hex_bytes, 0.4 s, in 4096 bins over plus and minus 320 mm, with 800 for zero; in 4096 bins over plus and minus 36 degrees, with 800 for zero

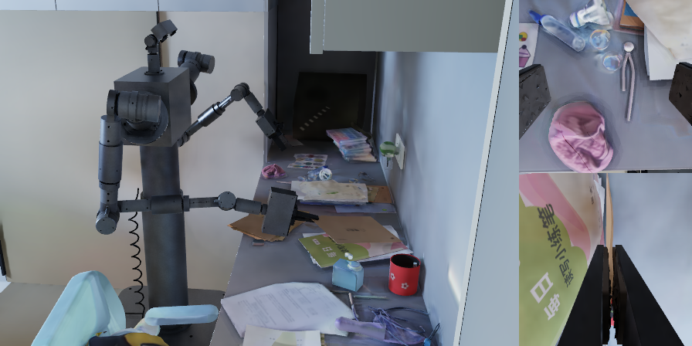R 180 759 1642, 98 21 2, 21 -98 0, 1. L 104 697 2271, 59 81 -8, -13 0 -99, 78. Camera 860, 0 34 94, 100 0 0

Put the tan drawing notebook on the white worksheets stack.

7F979C83EA9C7D27F5799800800800800800800000
